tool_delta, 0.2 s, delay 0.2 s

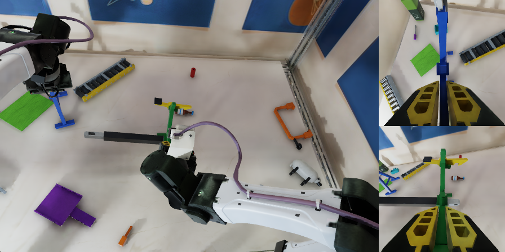R 20 580 306, -14 48 87, 98 17 6, 10. L -315 552 452, -34 86 39, 90 17 41, 10. Camera 699, 10 84 54, 99 -12 0

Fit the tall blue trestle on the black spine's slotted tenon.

R500500500500500500490 L475496443493502510490
